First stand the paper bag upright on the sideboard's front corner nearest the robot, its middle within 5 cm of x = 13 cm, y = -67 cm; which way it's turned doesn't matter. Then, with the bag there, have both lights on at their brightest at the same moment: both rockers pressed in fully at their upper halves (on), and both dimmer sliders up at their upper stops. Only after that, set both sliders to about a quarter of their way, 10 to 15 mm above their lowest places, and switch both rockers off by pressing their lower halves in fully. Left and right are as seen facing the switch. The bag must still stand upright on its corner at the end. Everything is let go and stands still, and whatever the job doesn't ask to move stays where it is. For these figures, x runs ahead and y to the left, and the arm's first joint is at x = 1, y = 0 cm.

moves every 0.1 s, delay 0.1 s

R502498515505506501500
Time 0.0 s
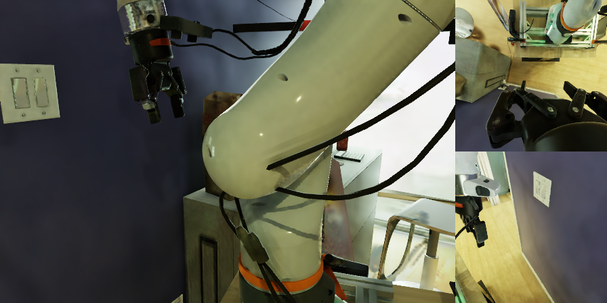C514 R470528415522597490463499407089e545447342

R503496530511511503500
R505494544516516504493
R507493551518519504493
R508492552519520504492
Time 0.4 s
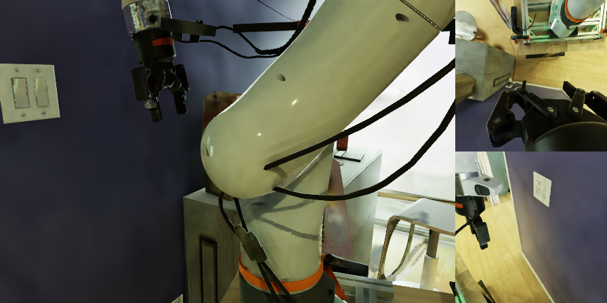C514 R470527422518598497455506411084e544447341

R508493552519521504500
R508493552519521504495
R507494552519520504500
R507494552519520504494
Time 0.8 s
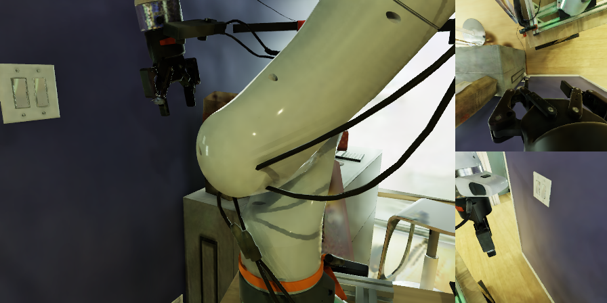C514 R472524437514598512438518424077e542446339

R507494552519520504500
R507494552519521503493
R507494552519521503500
R507493552519521503494
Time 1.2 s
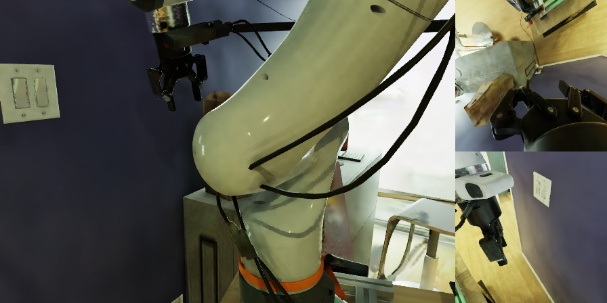C514 R474522452513595527423527442070e538445338

R507492553519520503500
R507491554520520503494
R507491555520520503500
R506490555519520503494
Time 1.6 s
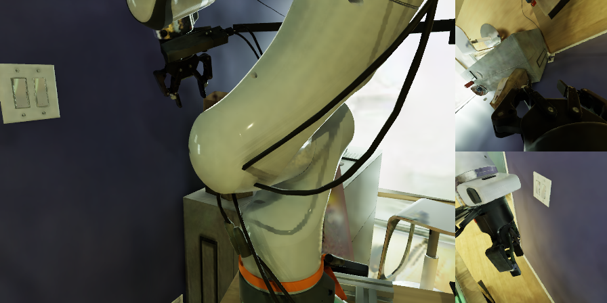C514 R476520466516590541412532464064e532443340

R506490555519520504500
R505490556519520504493
R505490557519520504500
R505491557519520504494
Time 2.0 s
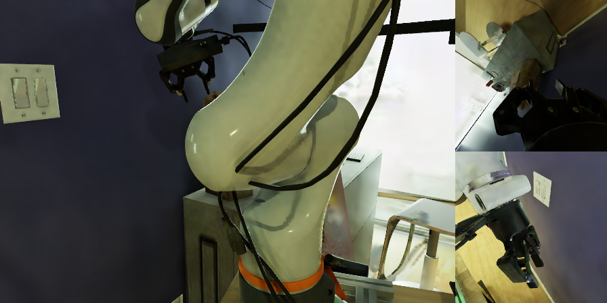C514 R479518480522582554406533488057e524441344

R504491557519520504500
R504491557519520504493
R503490558519520504500
R503490559519520505495
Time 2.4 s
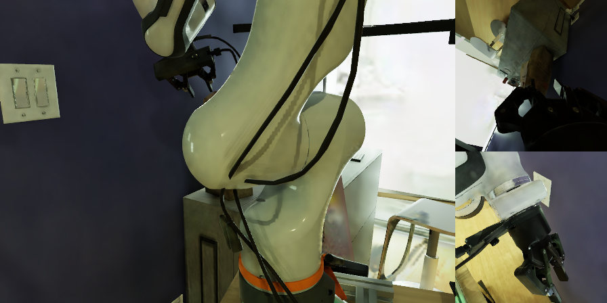C514 R481516495531572562405529513050e516440353

R503490559519520505500
R505490559519520505495
R506490558519520504500
R504492543514515502500
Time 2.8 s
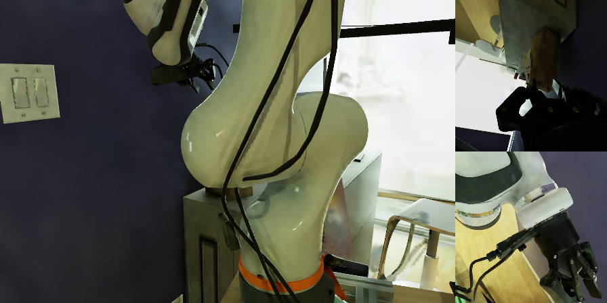C514 R483514509539562568408519536044e509440364

R504492540513514502500
R504491537512513501500
R505489535512513501500
R504491528509510501500
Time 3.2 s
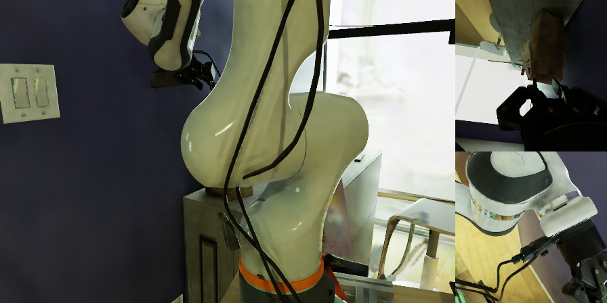C514 R484512520547555569414511549043e505442373

R503493525508509500493
R503493522508508500493
R503493520507508500495
R503493518507507500500
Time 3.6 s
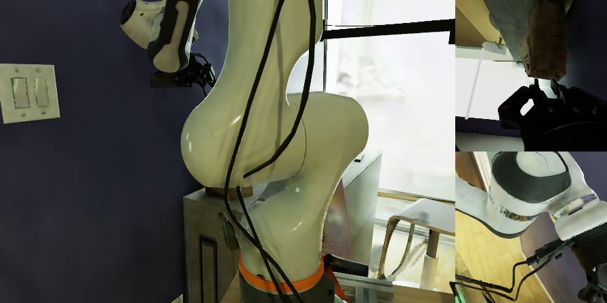C514 R485511526551551569418505557036e502444379

R502493516506506500500
R502493515506505499500
R502494515506505499500
R502494514505506499500
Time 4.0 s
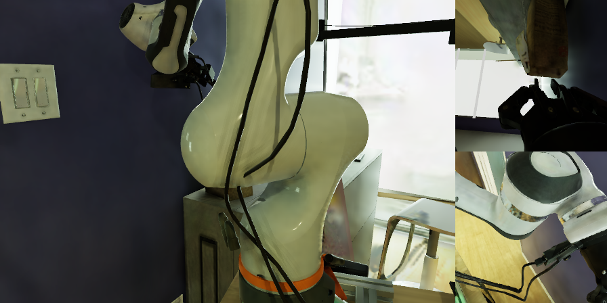C514 R485511530554549569421502561036e501445382

R502495511504505499500
R501495509503503499500
R500495506503502499500
R501495504502502499500
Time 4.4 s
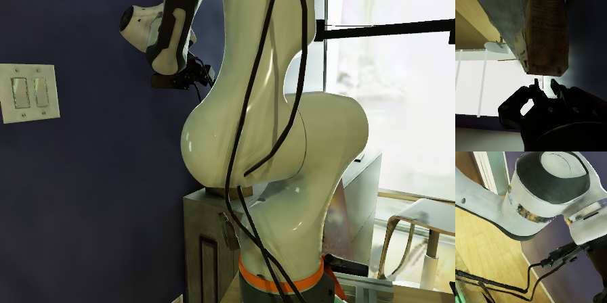C514 R485511532555548568422500563036e500447384

R501495503502502498500
R501495502502502498500
R500497502
R500499502
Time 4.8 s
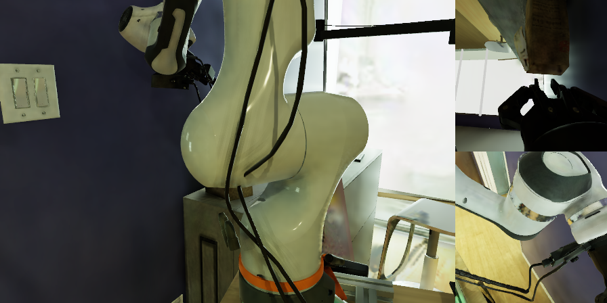C514 R486510532557546568423500564036e499447385

hold
hold
hold
hold
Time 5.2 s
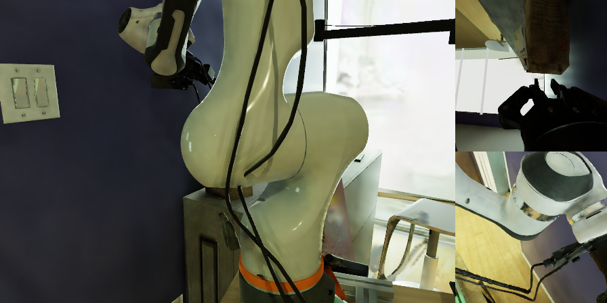C514 R486509533557545568424500565036e499447386

hold
R510507503501504499500
R520515507502508498500
R528523512502511497500
R533528516503513497500
R533528519503513497500
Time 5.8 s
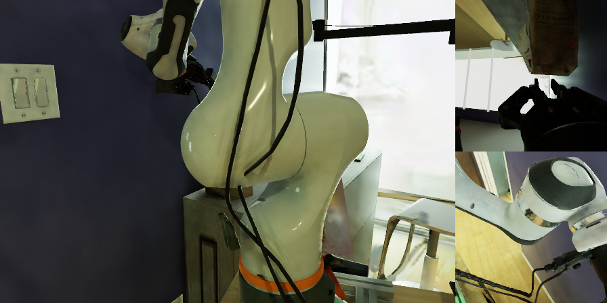C514 R491513534564543564429500570036e498449389

R532525520503512497500
R522517517502508498500
R518513516501505499500
R516510515
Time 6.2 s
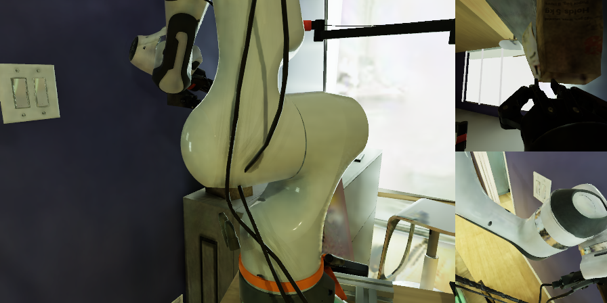C514 R500521538572539557437500578036e495453396

R513506511
R513506510
R512507510
R512508511
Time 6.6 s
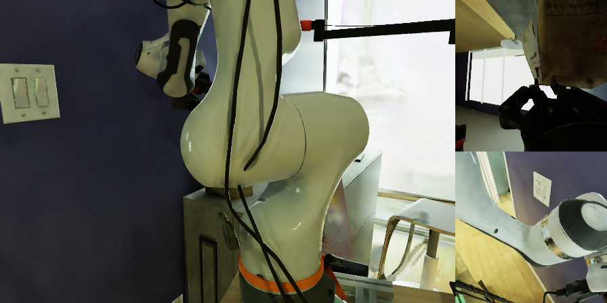C514 R503523540574538556439501580036e495455399

R509507510
R507507510500498502500
R506507510500497502500
R506507510500497502500
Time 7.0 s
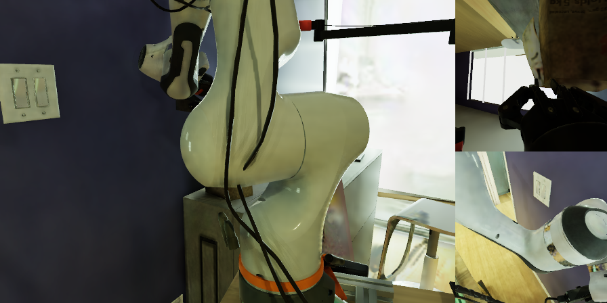C514 R506524542575538555440501580036e495456401

R508508511500497502500
R508508511500498502500
R506507510500498502500
R503506508500498502500
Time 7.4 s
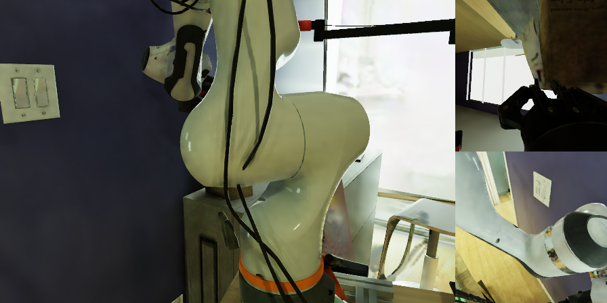C514 R508525543574537555440501580036e495457402

R501504507500497502500
R501503506499497502500
R501503505499497502500
R501503505499497502500
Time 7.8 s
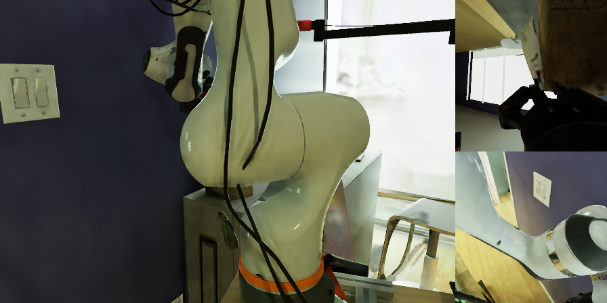C514 R508526544574537556440500580036e495457402

R502502504
R501502502
hold
hold
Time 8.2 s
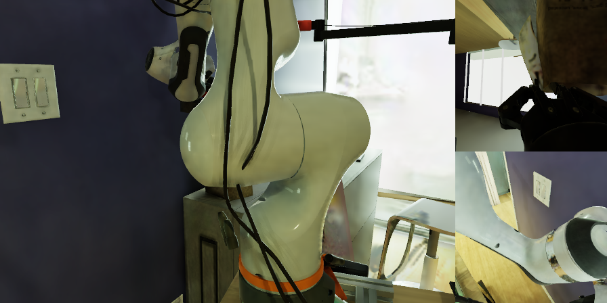C514 R509526545572539557439499579036e496457402

hold
hold
hold
R500500498
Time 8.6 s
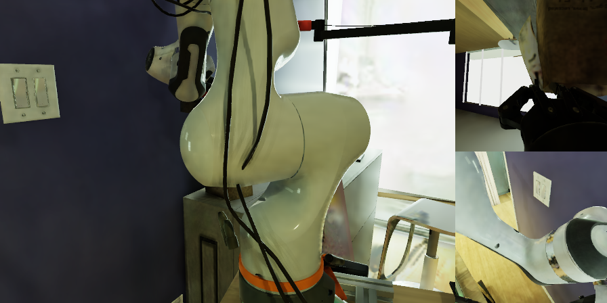C514 R509526546572539557438500579036e496457402

hold
hold
hold
R500500498
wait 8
R500499499500501501464
R500499499500501501464
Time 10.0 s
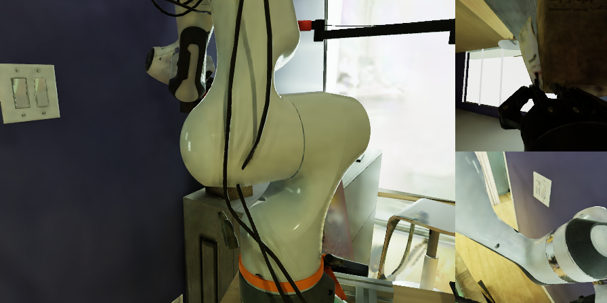C514 R509527545572539557438500578034e496457402

R500499499500501501468
R500500499500501501477
R500501499500501500486
R500501498500501500495
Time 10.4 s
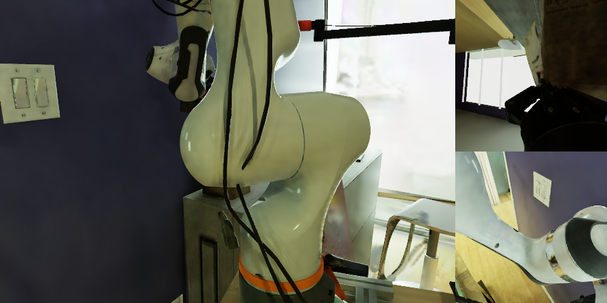C514 R508526545572539557438500578005e496457402

R500501499
R501501499
hold
hold
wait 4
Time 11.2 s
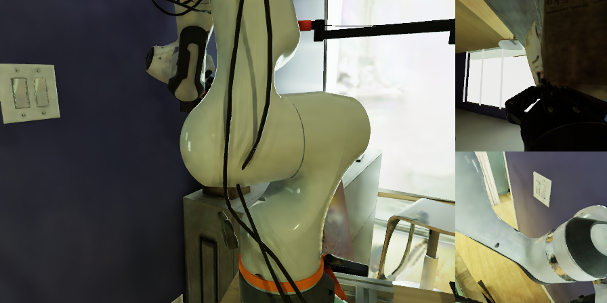C514 R509526545572539557438500579004e496457402

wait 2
R501494497
R503487493
R512484482
R520482472
R522483470
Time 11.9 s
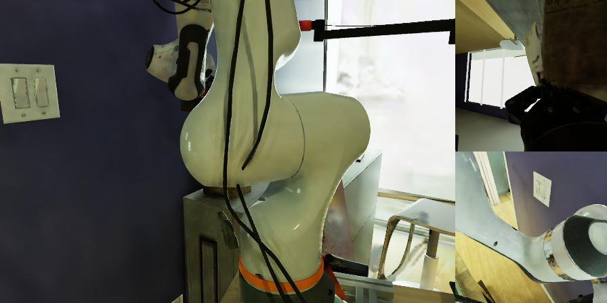C514 R510525543573539556439500580004e496456401

R528485467
R532488468
R528490474501497500496
R532492477502496501496
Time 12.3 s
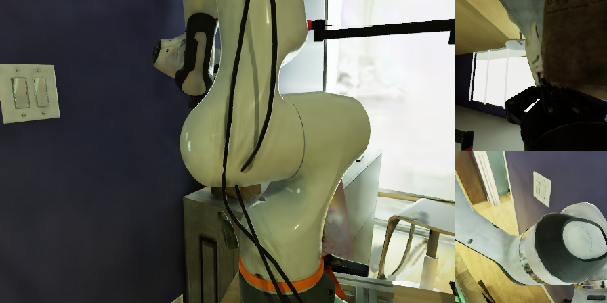C514 R519523534575540553442502581004e500451394

R534493479502496501496
R531493484503496501496
R534494484503496501496
R535494484503496501496
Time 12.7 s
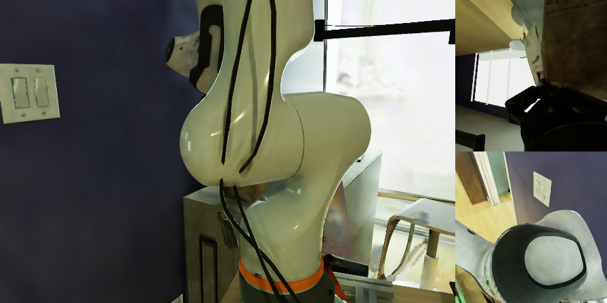C514 R529523527575541552443502582004e504447387

R530494486502496501496
R532493485502496501496
R534493484502496501496
R530492487503496501496
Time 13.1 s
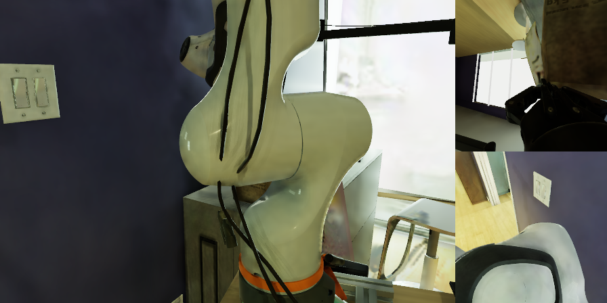C514 R540523522575542551444502583004e507445383

R530493487503496501496
R526494489503496501496
R523494490502496500496
R519494492502496500496
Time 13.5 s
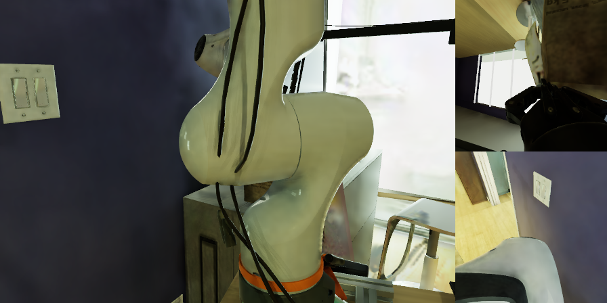C514 R550523517576542550444501583004e511443379

R513494496502495500496
R509496499503495500496
R506499501503495500496
R505500502503496500496
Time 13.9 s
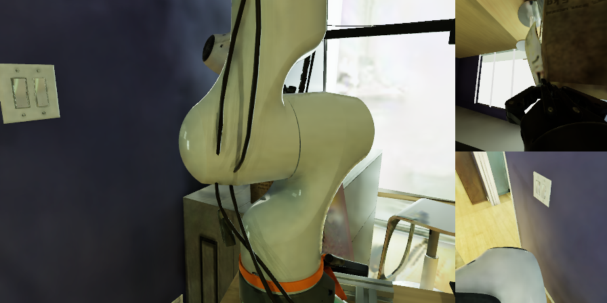C514 R554524514576543550444502583004e512442376

R503499503503496500496
R501499505503496500496
R500501506502495500496
R500502507502495500496
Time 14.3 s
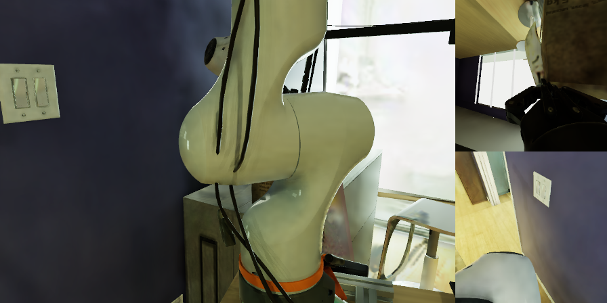C514 R555526513576543550444501583004e512442376

R500502507502496500496
R500501507502496500496
R500501507502496500496
R500501507502496500496
R501501507502496500496
R500501507502496500496
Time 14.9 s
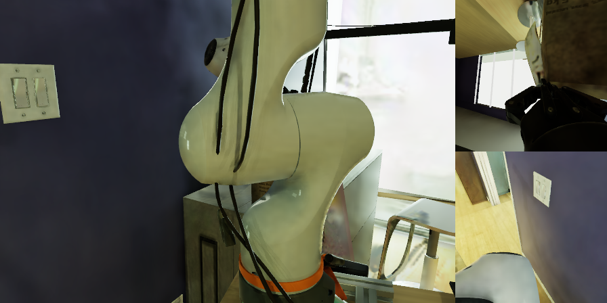C514 R555526513575542551444501583004e512442376

R501501506502497500496
R501501505
R501501503
R500501502
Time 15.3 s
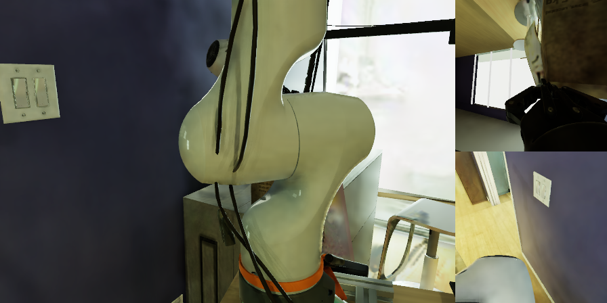C514 R555526514574541554441499581004e513442376

hold
hold
R500501501500500500526
R500501501500500500526
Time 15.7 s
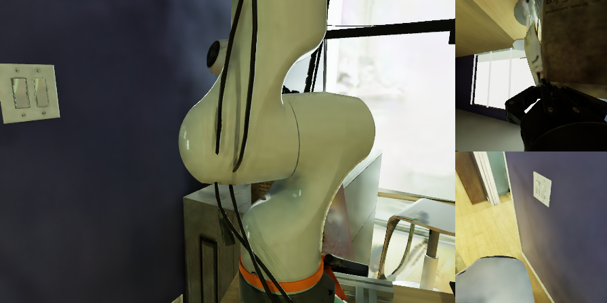C514 R555526514574541554441499581005e513442376

R500500501500500500524
R500498501500500500515
R500495501500500499506
R500494501
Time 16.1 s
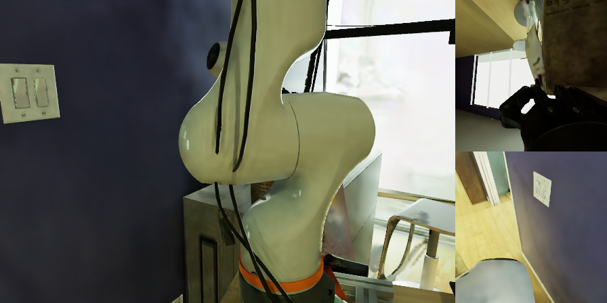C514 R555528514573542554441499581030e512443377

R500494501
R500495501
R500496500
R500498499
